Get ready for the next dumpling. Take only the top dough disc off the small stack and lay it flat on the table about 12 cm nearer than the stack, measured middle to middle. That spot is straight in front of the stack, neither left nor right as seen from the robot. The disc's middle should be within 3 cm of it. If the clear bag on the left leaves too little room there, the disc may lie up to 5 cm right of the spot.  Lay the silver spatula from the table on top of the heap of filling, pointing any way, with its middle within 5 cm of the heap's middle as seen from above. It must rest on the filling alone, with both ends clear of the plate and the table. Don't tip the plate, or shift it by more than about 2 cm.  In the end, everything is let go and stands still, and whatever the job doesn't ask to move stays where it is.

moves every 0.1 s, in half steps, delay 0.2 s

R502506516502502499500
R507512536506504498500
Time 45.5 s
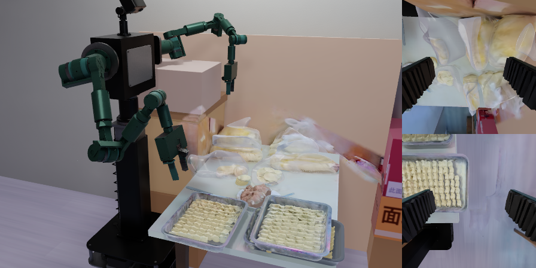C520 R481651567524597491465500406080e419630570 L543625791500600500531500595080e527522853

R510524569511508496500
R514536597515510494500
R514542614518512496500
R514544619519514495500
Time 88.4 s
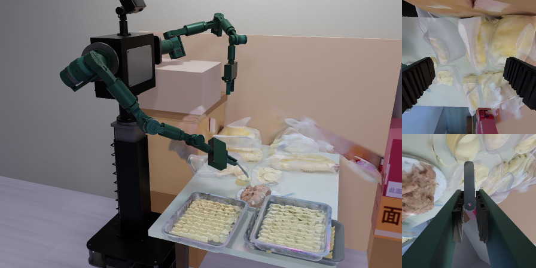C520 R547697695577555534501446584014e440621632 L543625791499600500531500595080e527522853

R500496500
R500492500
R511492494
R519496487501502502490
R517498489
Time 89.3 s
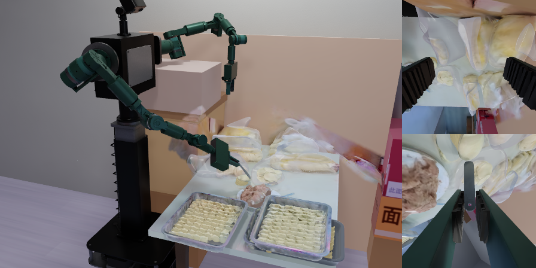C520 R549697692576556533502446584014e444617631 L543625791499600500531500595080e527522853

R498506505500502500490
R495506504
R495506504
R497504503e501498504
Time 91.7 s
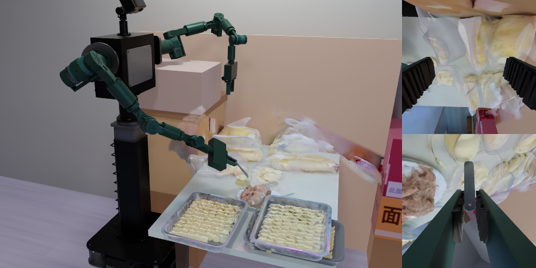C520 R547698696577554534502445583013e440620633 L543625791499600500531500595080e527522853

hold
R495500504
R491500505
R488502507
R486500507
R486500507
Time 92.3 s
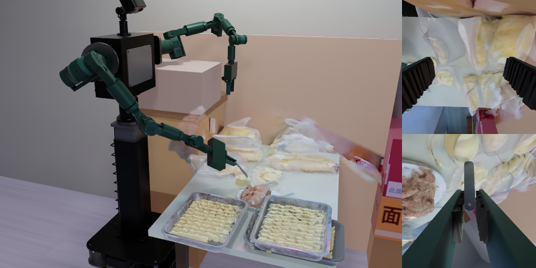C520 R545698696577554534502445583013e438622633 L543625791499600500531500595080e527522853

R485502506
R483502506
R483502506
R482502504
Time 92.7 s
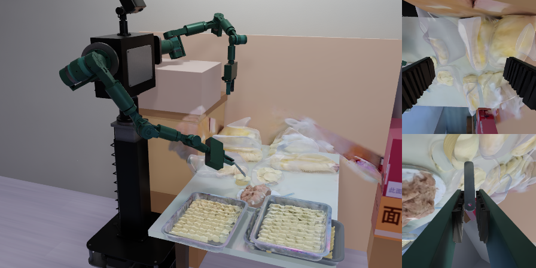C520 R543698698577554534502445583013e435625633 L543625791499600500531500595080e527522853

R482502502
R482502502
R482500502
R480500503
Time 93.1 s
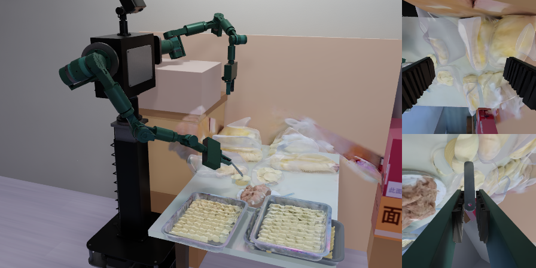C520 R539698699577554534502445583013e430628633 L543625791499600500531500595080e527522853

R480502503
R480506503e488510490
R480506503e490508489
R482508502
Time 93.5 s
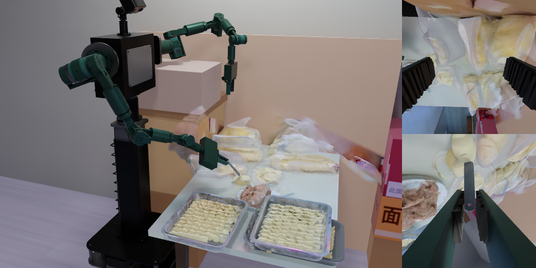C520 R535698699577554534503444583013e426631632 L543625791499600500531500595080e527522853

R481512501501498502490
R483514500
R489518498502498499490
R489518500
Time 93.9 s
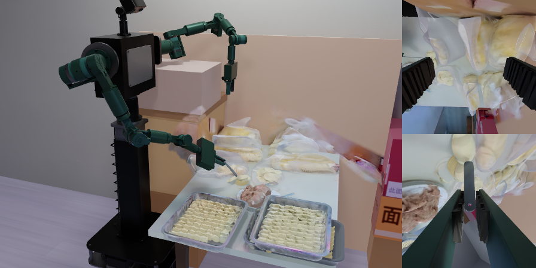C520 R532699700576554535502445583013e424632630 L543625791499600500531500595080e527522853

R491514499
R492512501
R492512501503498501490
R496506501
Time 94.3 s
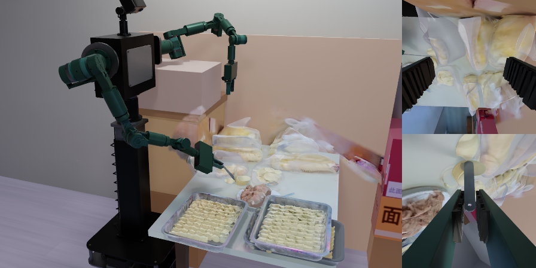C520 R529704699576555536501445583013e423633630 L543625791499600500531500595080e527522853

R497504499
hold
hold
hold
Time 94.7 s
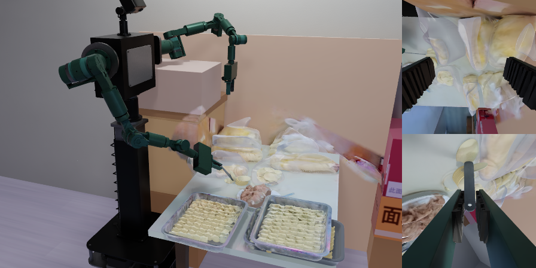C520 R527706700575555537500444583013e423633629 L543625791499600500531500595080e527522853

hold
R499500498500502500490
R499498498503504501490
R503492497506508504490
R504490499507510508490
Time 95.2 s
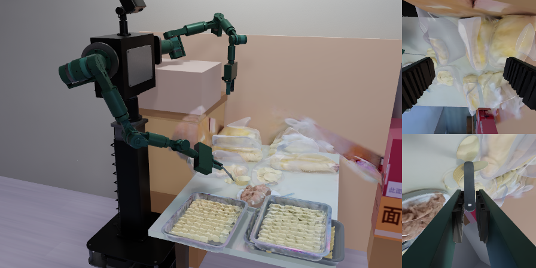C520 R528705699576554536501444583013e423633629 L543625791499600500531500595080e527522853

R504486500507510508490
R506486498507510506490
R509486497507510506490
R513486495505510507490
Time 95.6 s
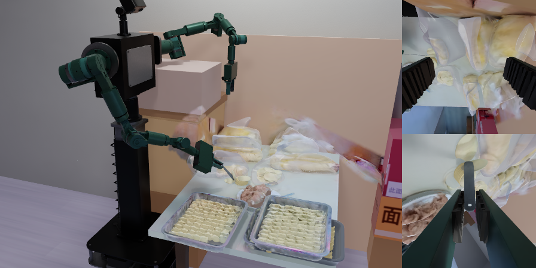C520 R528704699575557534508441580013e422634630 L543625791499600500531500595080e527522853

R513486495505510507490
R513486495506510504490
R513488495506508504490e514494497
R513488495504508505490e518492491
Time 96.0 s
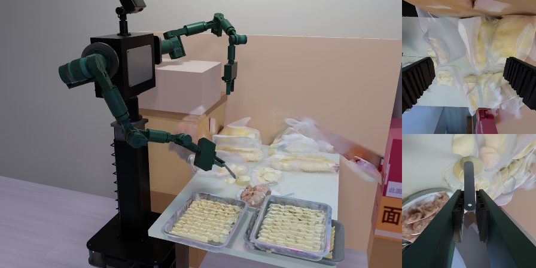C520 R530701698574559531517438577013e423633632 L543625791499600500531500595080e527522853

R509490497503506503490
R505494496
hold
hold
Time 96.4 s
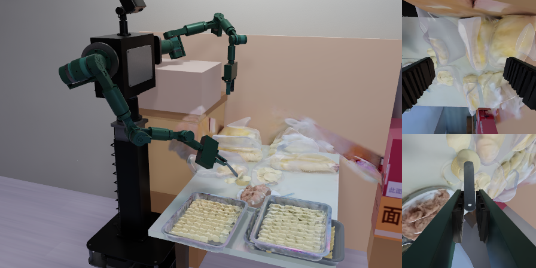C520 R533698697574560529523436573014e425631632 L543625791499600500531500595080e527522853

hold
hold
hold
hold
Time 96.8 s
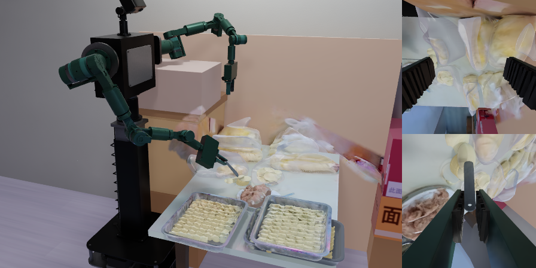C520 R534698697575560529523435573014e426631631 L543625791499600500531500595080e527522853

hold
R492504501
R484508502
R479508506502498499490
R475506513501496497490
R474508516
R475512518502498499490e487506500
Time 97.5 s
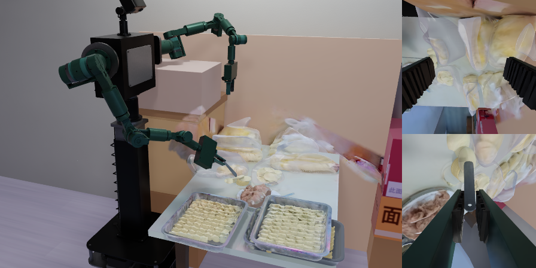C520 R531699698575559530522435573014e423633631 L543625791499600500531500595080e527522853

R475514518e489504500
R475516518501496497490
R483516513
R490518508
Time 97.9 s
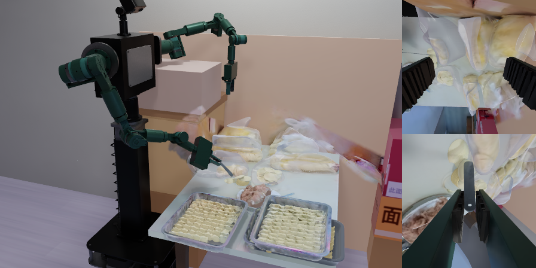C520 R526700701575558532520434573014e420634632 L543625791499600500531500595080e527522853

R501514504
R509510501
R510506498
R509502497
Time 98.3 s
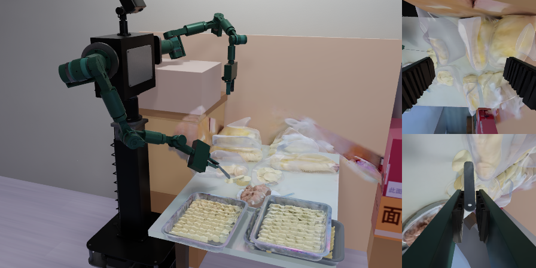C520 R523705703575558533519434573014e418634634 L543625791499600500531500595080e527522853

R507502495
R505502496
hold
hold
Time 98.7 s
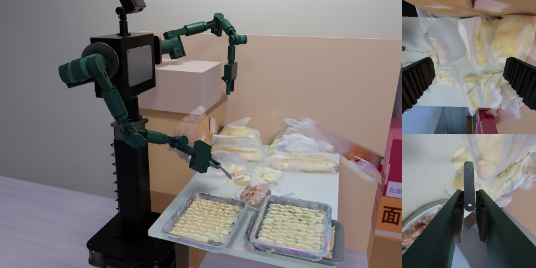C520 R525706703575558533519434573014e420633634 L543625791499600500531500595080e527522853

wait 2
R503502497
R506502493
R509500495
R511498496
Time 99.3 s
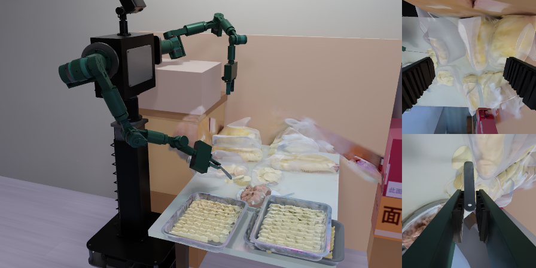C520 R525706702575558533519434572014e421633634 L543625791499600500531500595080e527522853

R511496494
R509494495
R509494495
R511492494
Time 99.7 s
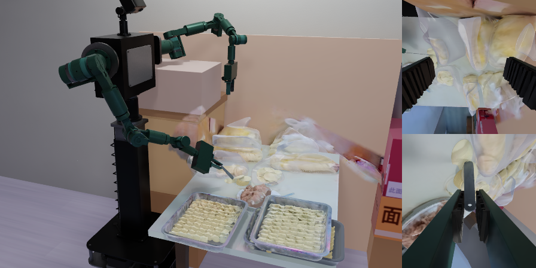C520 R527706701575558533519433572014e423632633 L543625791499600500531500595080e527522853

R509492495
R508490497
R508490497
R508492497e516496486
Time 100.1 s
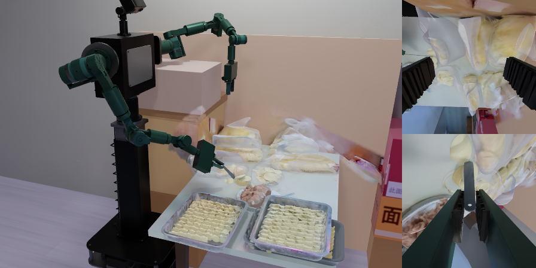C520 R529704700575558533520433572014e425632631 L543625791499600500531500595080e527522853

R507492495e516494486
R509492495
R508496493
R509494495
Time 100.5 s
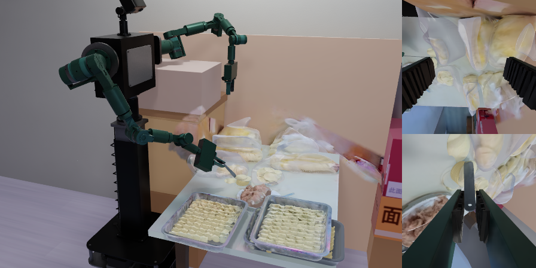C520 R531702699575558533520433572014e427631629 L543625791499600500531500595080e527522853

R507496495
R503498497
hold
hold
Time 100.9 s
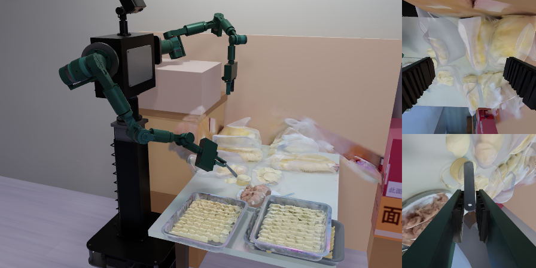C520 R532701698575558533520433572014e429630628 L543625791499600500531500595080e527522853

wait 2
R502500499
R503500497
R505500496
R507498495
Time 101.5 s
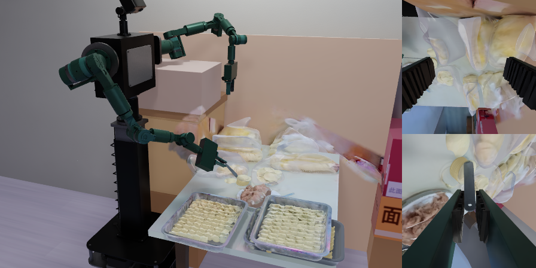C520 R533701698575557533519433572014e429630628 L543625791499600500531500595080e527522853

R505498496
R504498499
hold
hold
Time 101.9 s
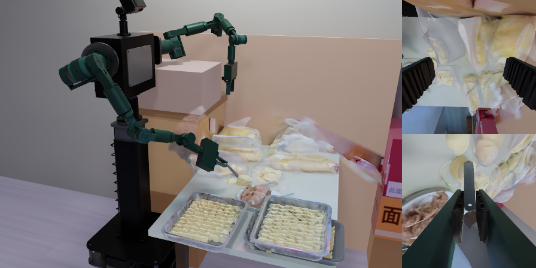C520 R534701697575557533520433572013e430630627 L543625791499600500531500595080e527522853

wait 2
R494500502
R489500506
R491500510490490497490
R496498512481480494490
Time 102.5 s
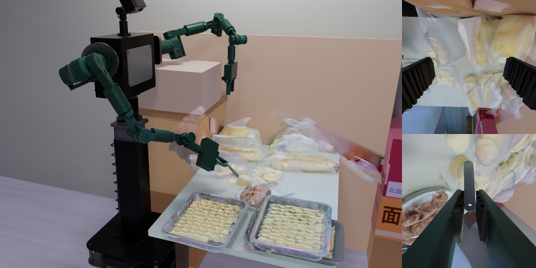C520 R534700697575557533519433572013e430630627 L543625791499600500531500595080e527522853

R502496512477474489490
R507496512474470488490
R506496515471468490490
R506494515470468488490
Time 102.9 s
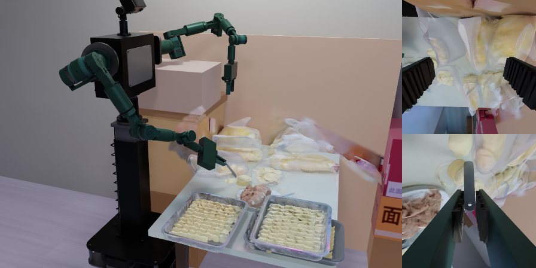C520 R532700700572558537503444583013e434627625 L543625791499600500531500595080e527522853

R506496517474472488490
R506500517478474491490
R509502512485484495490
R511502507494494496490
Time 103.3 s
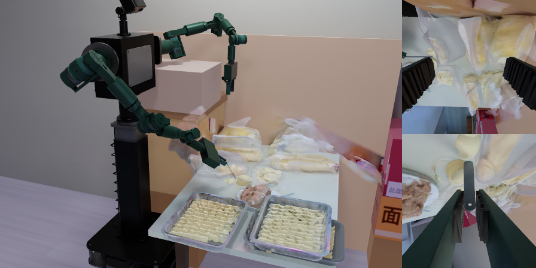C520 R533700703568561540479464591013e443620624 L543625791499600500531500595080e527522853

R508504505
R510506503
R507508502
R505506502498498501490
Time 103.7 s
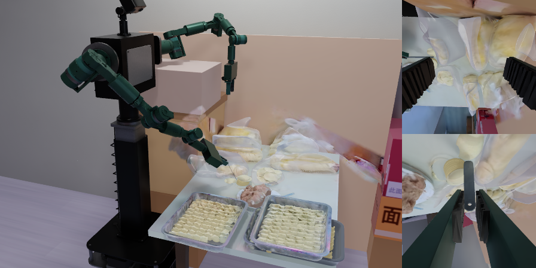C520 R535702704567561541473469591013e446615629 L543625791499600500531500595080e527522853

R501506504
R501504504
R498506501
R496506500
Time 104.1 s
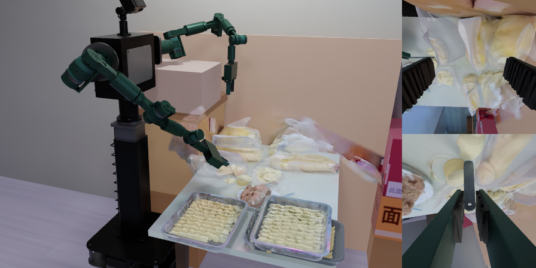C520 R536703705567562541472469591013e447612633 L543625791499600500531500595080e527522853

R493504498e486524484
R491504499e484528480
R492506495
R492502496
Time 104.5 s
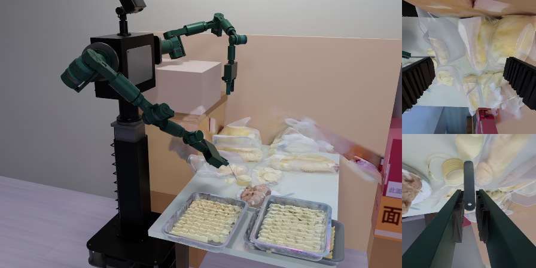C520 R535703706567561542471470591013e446614633 L543625791499600500531500595080e527522853

R490502497
R490502497
R490502497
R490502497
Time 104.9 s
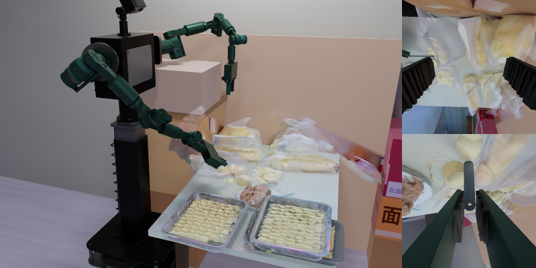C520 R534703706567561542471470591013e444618630 L543625791499600500531500595080e527522853

R490502497
R490502497
R489502498
R489502498
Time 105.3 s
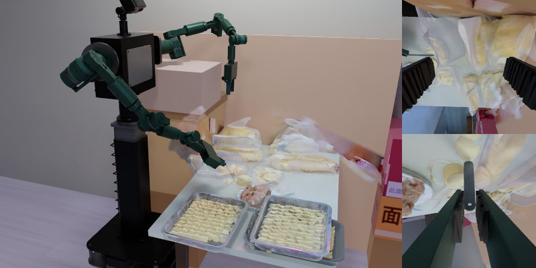C520 R532703705567561542471470591013e442620627 L543625791499600500531500595080e527522853

R488502496
R486502497
R486502497
R486502497
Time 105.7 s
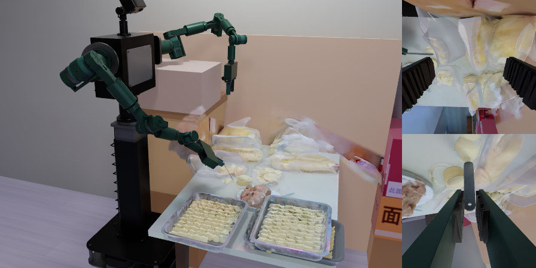C520 R529703705567561542471470591013e440623625 L543625791499600500531500595080e527522853

R484500497
R484500497
R483502495
R483502495
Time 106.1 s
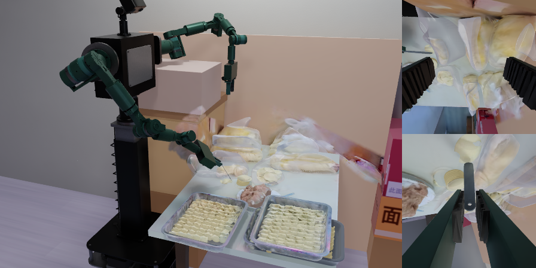C520 R526703704567561542471470591013e437626622 L543625791499600500531500595080e527522853

R482502496
R482502496
R490502497
hold
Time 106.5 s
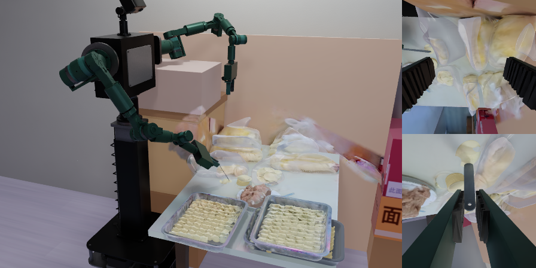C520 R523703704567561541472470591013e435628620 L543625791499600500531500595080e527522853

hold
hold
R503496501
R504490500
R515488499
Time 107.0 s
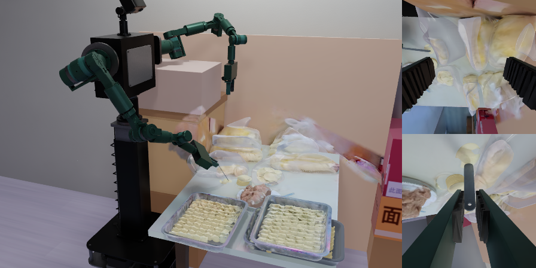C520 R522703703567561541472470591013e434628619 L543625791499600500531500595080e527522853

R522490496
R525498497
R522506501
R513506501
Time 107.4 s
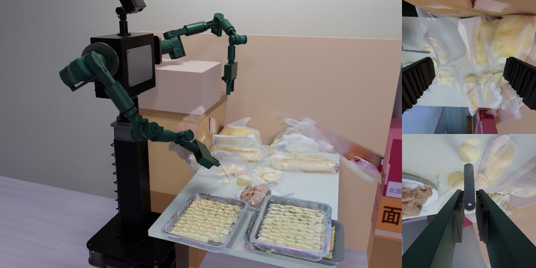C520 R525702702567562541472470591013e436627619 L543625791499600500531500595080e527522853

R506506500
R500506500
R497506499
R496506500
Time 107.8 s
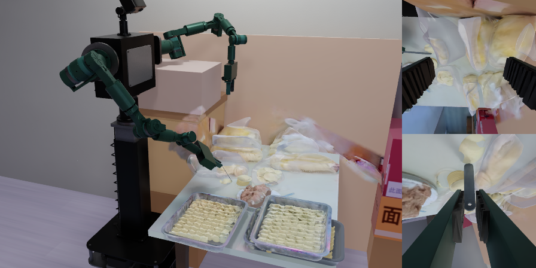C520 R527703703567562541472470591013e438625621 L543625791499600500531500595080e527522853

R494504500
R489502500
R487502499
R487504499
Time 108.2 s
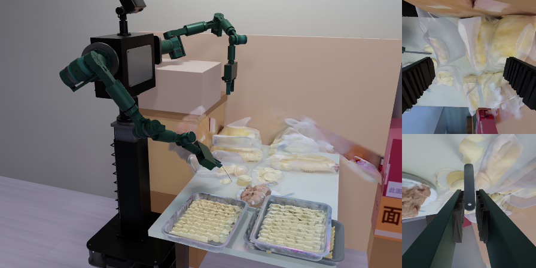C520 R526704703567561542471470591013e437626621 L543625791499600500531500595080e527522853

R485504499
R484502497
R484502497
R489502498
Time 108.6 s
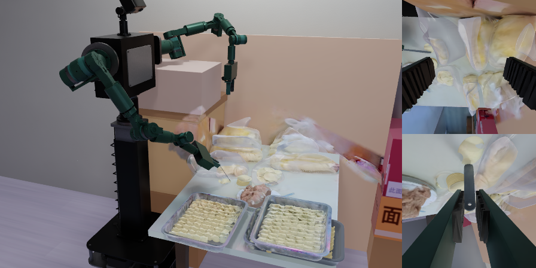C520 R524704703567561542471470591013e435628620 L543625791499600500531500595080e527522853

R489502500
R494502500
hold
hold
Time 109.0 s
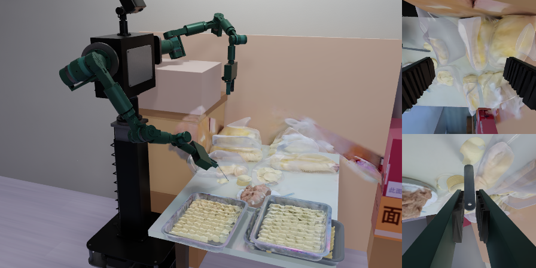C520 R521704703567561542471470591013e433629618 L543625791499600500531500595080e527522853

hold
R499490498
R500478500
R502460495504504500490
R504444492508508504490
R511452477524524513490
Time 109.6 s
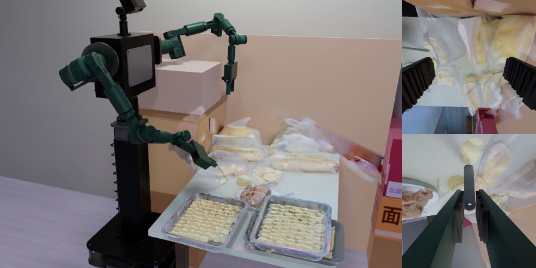C520 R520701702567562541472469591013e432630616 L543625791499600500531500595080e527522853

R519460465539540518490
R524468455549552523490
R524476449555560529490
R522478449558560530490
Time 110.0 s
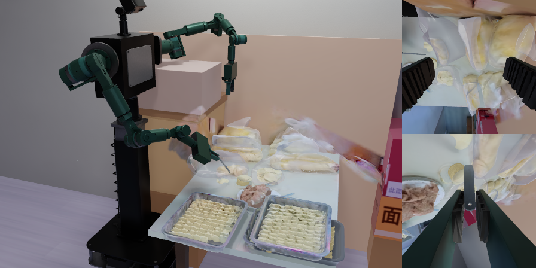C520 R523691698570560540491452587013e430632612 L543625791499600500531500595080e527522853

R521480452557560528490
R520486454557560528490
R518492457560560529490
R519500459560560529490
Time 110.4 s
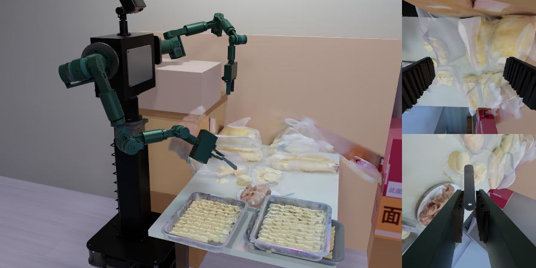C520 R529686686574560531544422545013e418638618 L543625791499600500531500595080e527522853

R520506461562560529490
R521506465562558529490
R524506466562558529490e511488530
R526512461560554525490e518492508
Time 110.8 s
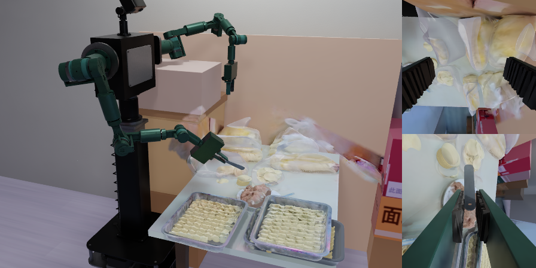C520 R533686677573563525568429481013e413638629 L543625791499600500531500595080e527522853

R530516455557550522490
R536528446554544514490
R541540438550540507490
R544544433547538506490e534502436
